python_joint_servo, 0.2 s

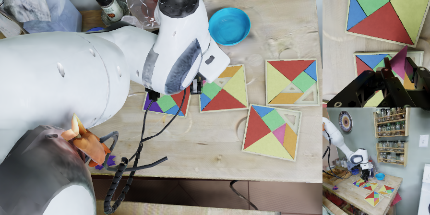R joints 27 11 -38 -142 16 149 62, 461 -95 53, -2 2 -100, 100 5 -1, 28. Camera 144 -205 856, 28 24 -93, 7 -97 -23
arm.servo_j([0.479, 0.186, -0.660, -2.473, 0.281, 2.596, 1.089])
arm.gripper.move(0.028)

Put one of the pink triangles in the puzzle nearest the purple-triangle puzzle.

arm.servo_j([0.421, 0.254, -0.645, -2.426, 0.329, 2.618, 0.975])
arm.gripper.move(0.018)
